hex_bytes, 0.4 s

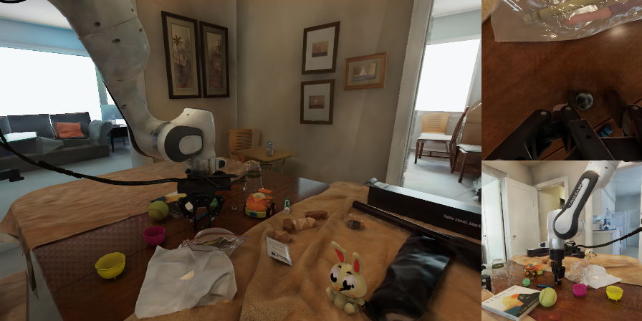R -119 371 650, -1 100 1, -98 -1 -20, 39. Camera 385, 0 25 97, 100 0 0

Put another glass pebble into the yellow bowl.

7FF7FA7F680080080090F
